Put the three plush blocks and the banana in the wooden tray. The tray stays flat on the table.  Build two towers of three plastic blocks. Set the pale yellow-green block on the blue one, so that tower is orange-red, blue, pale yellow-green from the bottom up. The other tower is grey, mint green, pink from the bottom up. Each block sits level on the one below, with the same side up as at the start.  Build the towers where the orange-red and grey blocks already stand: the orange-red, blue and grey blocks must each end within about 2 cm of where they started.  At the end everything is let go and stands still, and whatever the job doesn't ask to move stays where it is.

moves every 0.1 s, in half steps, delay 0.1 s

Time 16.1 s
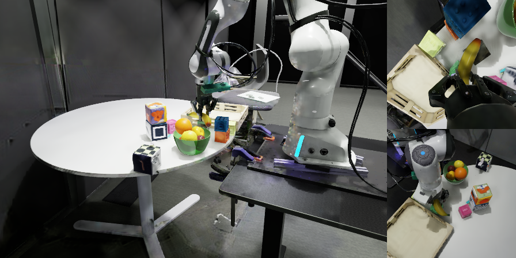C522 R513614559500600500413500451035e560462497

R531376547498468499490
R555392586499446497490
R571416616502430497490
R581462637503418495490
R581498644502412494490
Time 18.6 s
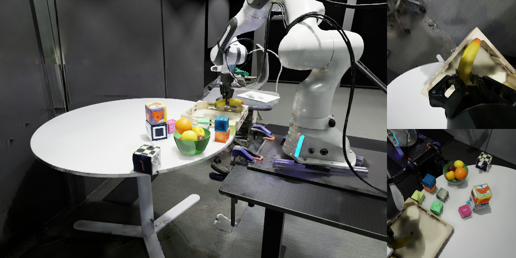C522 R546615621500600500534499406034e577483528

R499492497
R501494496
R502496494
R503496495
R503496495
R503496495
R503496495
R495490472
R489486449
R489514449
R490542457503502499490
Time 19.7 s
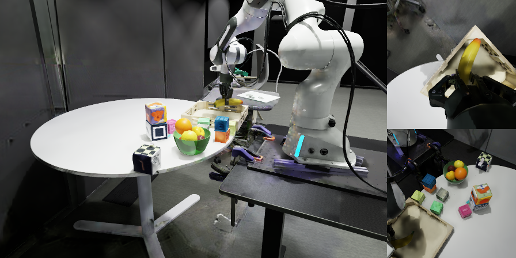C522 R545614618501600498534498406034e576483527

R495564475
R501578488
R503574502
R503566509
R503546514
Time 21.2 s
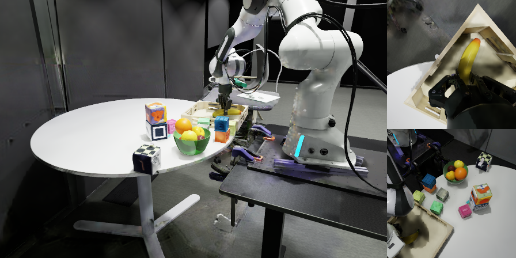C522 R544628615501600501533500406034e574487530

R502496497
R502496497
R501496496
R501496496
R501496496
R501496496
R501496496497500501535
R501496496497500501535
R501496496497500501535
R501496496497500501528
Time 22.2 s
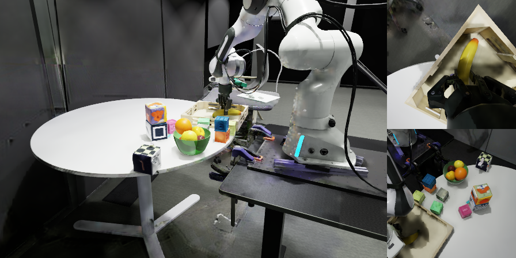C522 R544628615501600501533500406061e574487529

R499466494497500501515
R499434494
R473406472499512502500
R450390449499524502500
R419394413499538502500
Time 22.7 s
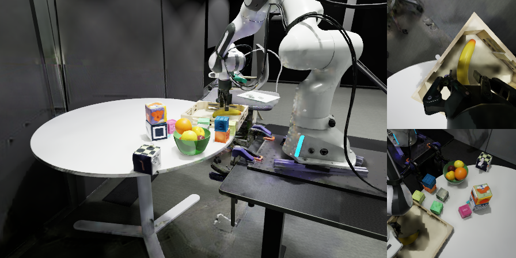C522 R540616614501600501526500403069e573480524

R396402386499548502500
R386416372499554502500
R387424368499556502500
R390432370498558503500
R392436374498560503500
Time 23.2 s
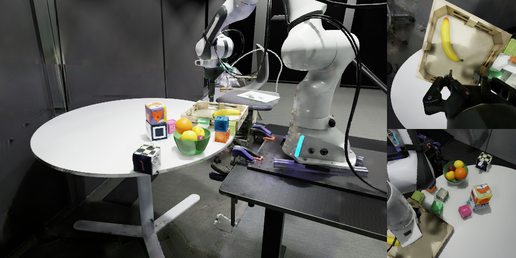C522 R519602596502600501497501400069e567469512

R393440377497562505500
R392444378497562505500
R389448379497562505500
R386450379497562505500
R383456380497564505500
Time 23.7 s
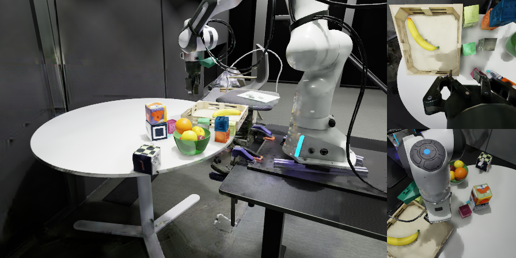C522 R497592574502600501459502409069e561462498

R382458381497564505500
R381464380497564505500
R378468384497564505500
R375478389497562505500
R374488393497562505500
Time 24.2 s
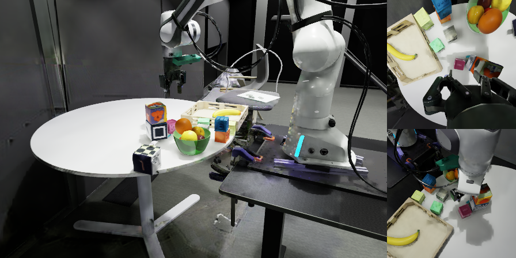C522 R474585551502600501426502432069e555460488

R393512415497552505500
R410536437497542505500
R441542470495526504500
R463538494496514502500
R474526509495508504500
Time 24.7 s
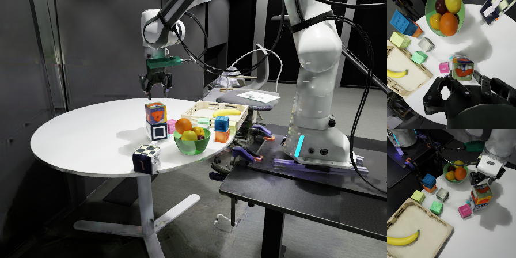C522 R462587537502600501413503452069e550461484

R477516513497504505500
R476510508497504505500
R476510503497502505500
R480512501
R484512502
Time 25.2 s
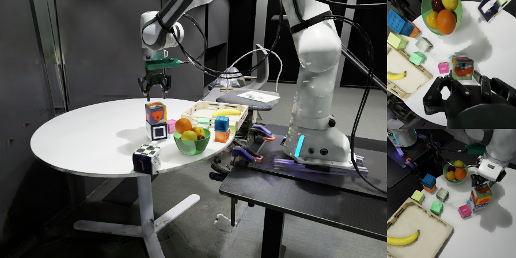C522 R460588538501600500411501454069e548463484

R492508502
R496504502
hold
hold
R503496499
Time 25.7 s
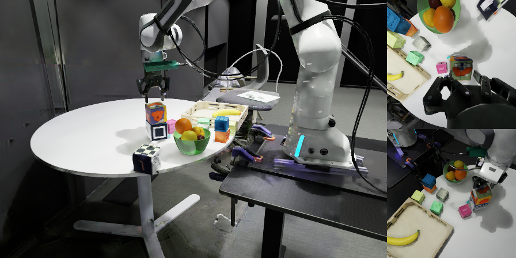C522 R458589539501600500412500453069e547464485

R502496497
R502496497
R502496497
R504496498
R504496498
R504496498
R504496498500500500519
R504496498500500500519
R504498501499500502518
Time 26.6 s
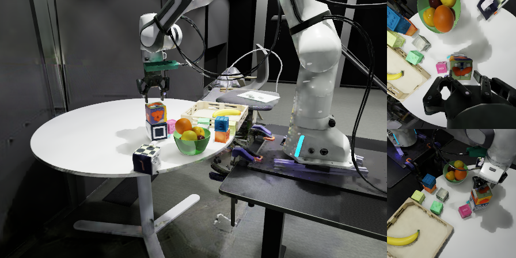C522 R458589539500600500412500453082e547464485

R505500503500500500505
R506510502
R506518502
R506530502
R504540501
R503548502
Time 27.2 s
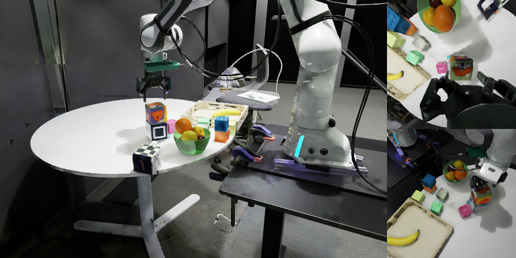C522 R459590539500600500412500453088e547465485

R501552503
R498556503
R498556503
R496544502
R496532502
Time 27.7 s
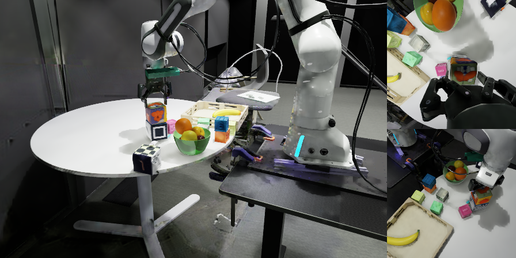C522 R460597539501600500412500453088e545467486

R496520502
R493514503
R493512503
R493512503
R495512504
R495508504
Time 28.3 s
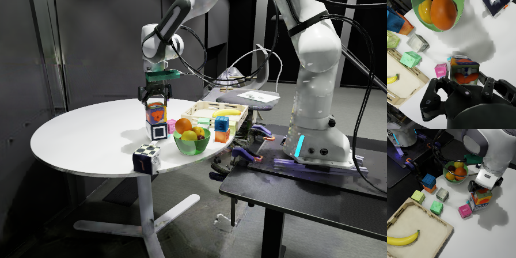C522 R460599539501600500412501453088e544468486

R493504503
R496500502
R497498501
hold
hold
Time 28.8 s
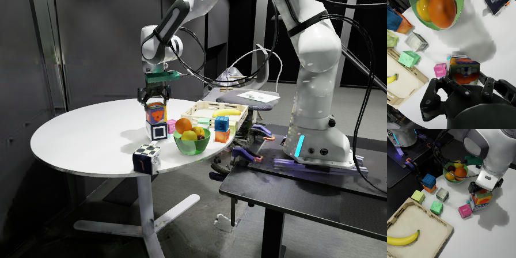C522 R459600539500600500412500453088e543469487

hold
hold
hold
hold
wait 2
R503498499500500500460
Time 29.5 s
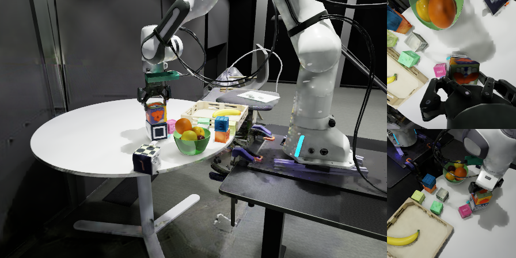C522 R459600539500600500412500453088e543469487

R503498499500500500460
R503498499498500499460
R503498499498500499460
R504476501498500499460
R505454503500502500460
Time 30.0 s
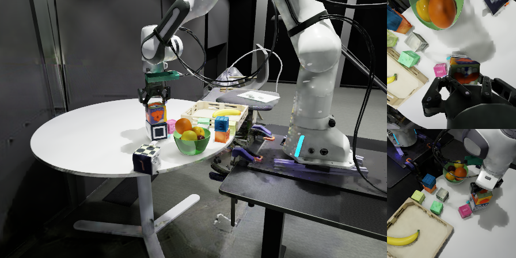C522 R459599540500600500412500453075e544468488

R529450539500512500490
R554450573500522500490
R584462608500532500490
R599476628500538500490
R603488633500540500490
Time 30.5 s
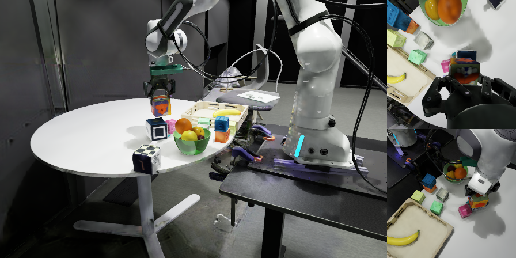C522 R467594554500600499407499464075e547467490

R603496630500540500490
R596500626499538497490
R591504627499538497490
R585510630501538498490
R581516637501540498490
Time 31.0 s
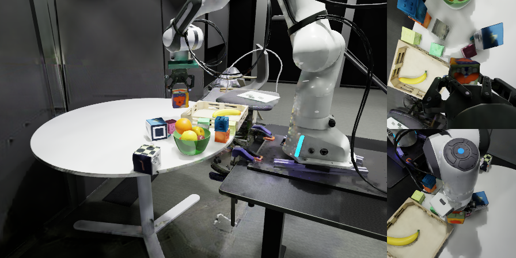C522 R487593578499600499401499488075e552468498

R582522640501542498490
R582524643501542498490
R581528644501542498490
R581530644501542496490
R578536642501542496490
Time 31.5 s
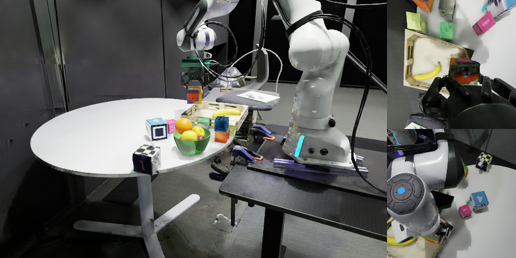C522 R507596606498600499401499514075e555476511

R573540641501542496490
R556548620502536497490
R544554600502528497490
R519542564502518497490
R503526538503512495490
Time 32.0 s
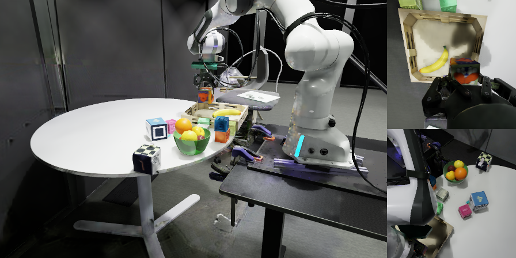C522 R519604623498600498405498530075e556486520

R492510519503508495490
R489498509502506497490
R491494506501506496490
R494494505501506496490
R497498505501504496490
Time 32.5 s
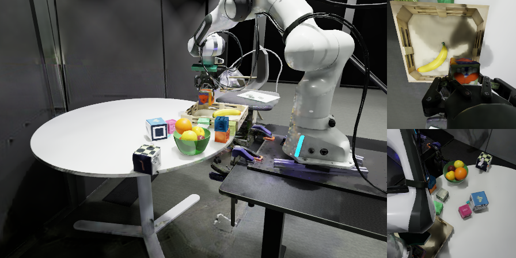C522 R518605625498600498405499532075e556490522

R501502506
R504506505
R505506503
R503504502
hold
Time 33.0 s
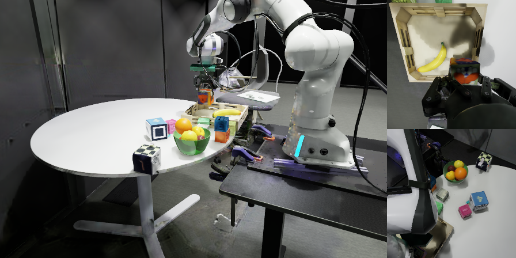C522 R518605625500600499406500533075e555491522

hold
R501496498
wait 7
R499520497
R499544497
R499560497
R498572499
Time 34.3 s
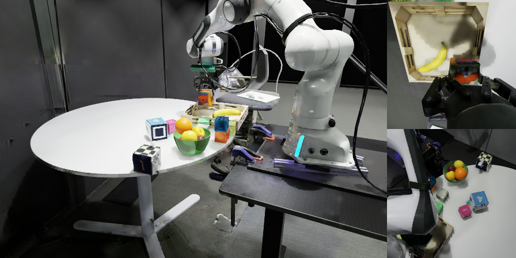C522 R518609624501600498406502533075e554493523

R495568504
R492558509
R489542512505502503490
R487528515505502506490
R487518515505502506490
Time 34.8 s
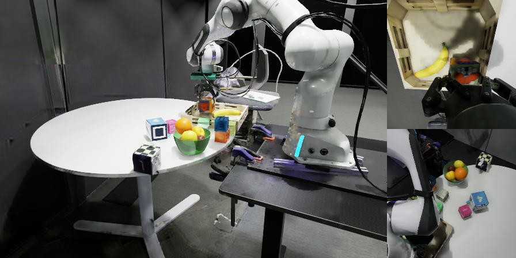C522 R519617623502600498406503533075e553496524

R485512514504502505490
R487510513504502505490
R487510513504502505490
R488512511504502505490
R489512509
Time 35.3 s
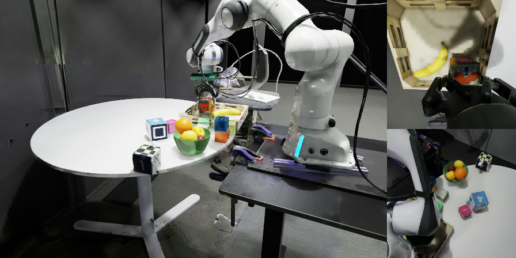C522 R518617624502600499406502533075e553497524

R493510507
R496506507
R499500504
hold
hold
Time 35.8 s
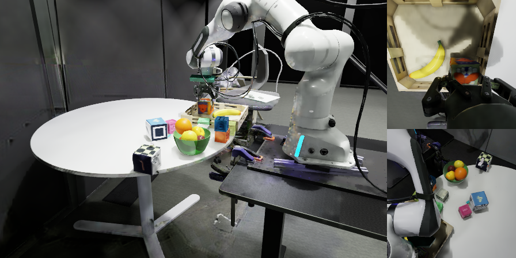C522 R518618626500600500406500534075e553498525

hold
R498498496
R501498496
R501498496
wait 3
R502498497500498500514
R502498497500498500513
R502498497498498499513
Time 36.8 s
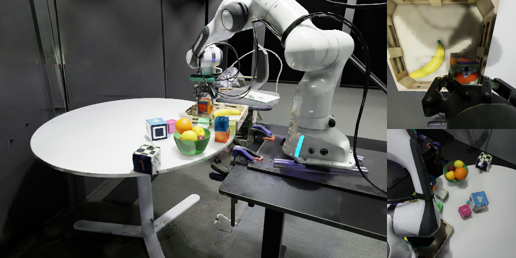C522 R517618625500600500406500534079e553498525

R502498497498498499509
R502468497
R501438496
R499426466498496499500
R502424433498492499500
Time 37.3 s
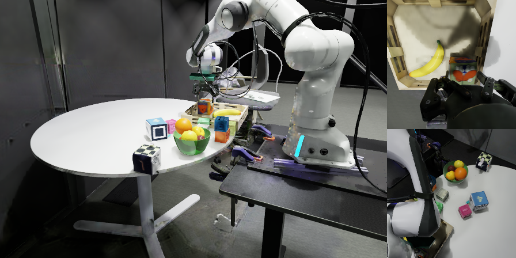C522 R516613626498600500406498534088e553493522

R503446381497488498500
R505466339498486496500
R506486316501484496500
R509498305501482496500
R512504305501480496500
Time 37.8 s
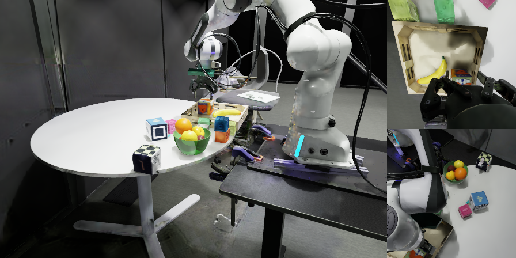C522 R512609600498600499404499526088e553478511

R515506310501480496500
R516510320502480497500
R513514328504482498500
R512518358504484498500
R511520384504486498500
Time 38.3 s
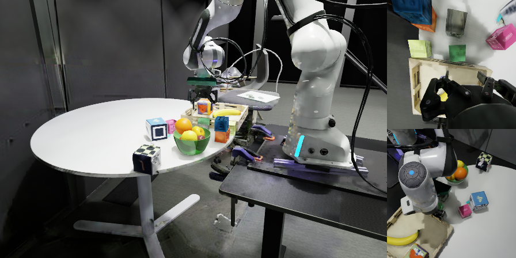C522 R512614571499600498402500517088e553468500

R511510430504490498500
R510500468
R508490491
R506486502
R505484503
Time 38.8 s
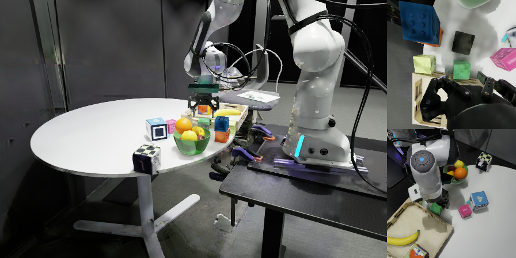C522 R513617562500600498401500514088e553465496

R506486502
R506488502
R507492500
R506496499
R504500501
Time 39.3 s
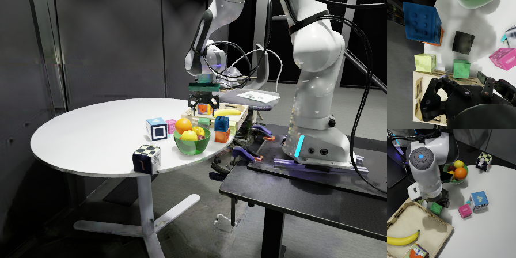C522 R513615562500600500401500513088e554464495

hold
hold
hold
hold
hold
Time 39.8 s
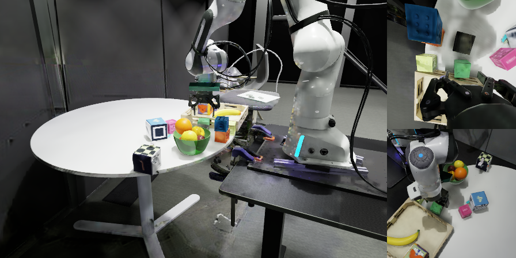C522 R513615562500600500401500513088e554465496

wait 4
R498526503
R497550505500502500500
R497564505
R495572504
R491562503
R485548504
R482530505
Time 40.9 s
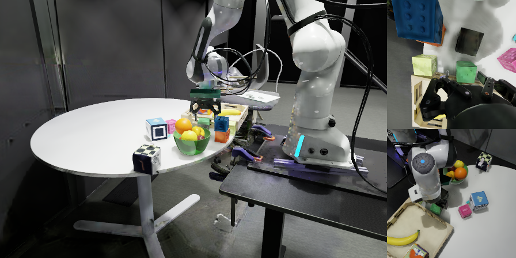C522 R515623562502600501401502513088e551468498

R482518505497504505500
R482512505497504505500
R485510504497504505500
R484512502497504505500
R486512500
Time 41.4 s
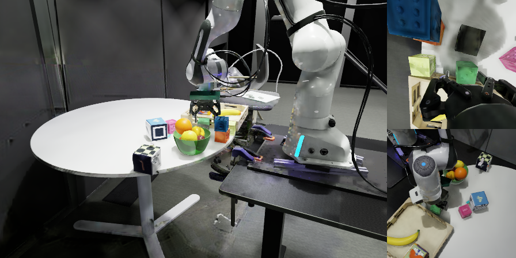C522 R515624563501600501401501514088e550470500

R487512501
R492510502
R496508502
hold
hold
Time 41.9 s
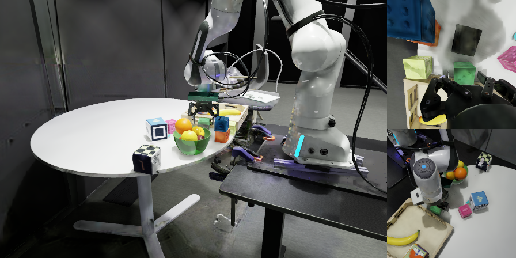C522 R513626563500600499401500515088e550471501

hold
R501496498
R501496498
R501496498
R501496498
R501496498
R501496498
R501496498
R501496498500500500460
R501496498500500500460
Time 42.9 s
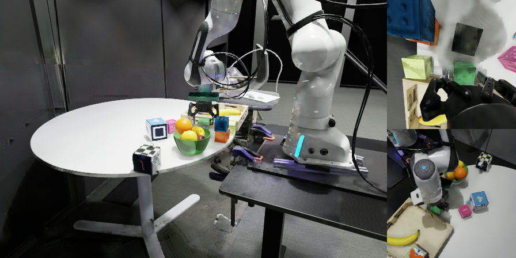C522 R513626563500600499401500515087e549471501

R501494498500500500460
R501494498500500500460
R501494498500500500460
R502496497500500500460
R502462497499500497460
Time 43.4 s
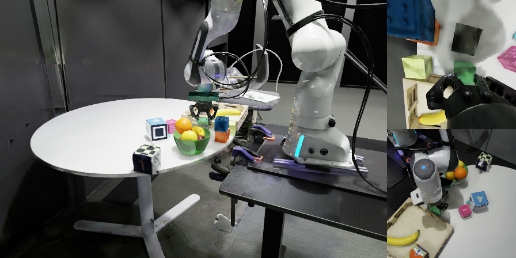C522 R513626563500600499401500515049e551469499

R502426494499500497460
R499384470501506498490
R498354443501512498490
R499370395502524497490
R500398357502532497490
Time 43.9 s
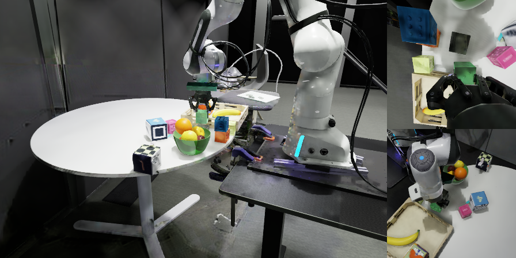C522 R510609560499600498402499520049e555463493

R506462366502530497490
R511512391502524497490
R517528444505514496490
R516528484508510496490
R507516504508506498490
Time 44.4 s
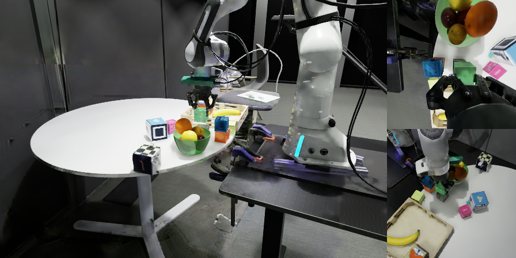C522 R511606540500600496405501532049e561454482

R499510512508504498490
R497508512507504500490
R498510511507504500490
R499510509506502499490
R501510506
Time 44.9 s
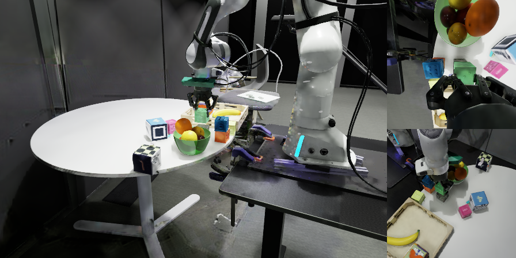C522 R510606541499600498406499534049e561454482

R501508503
R501504503
hold
R501498503
R501496503
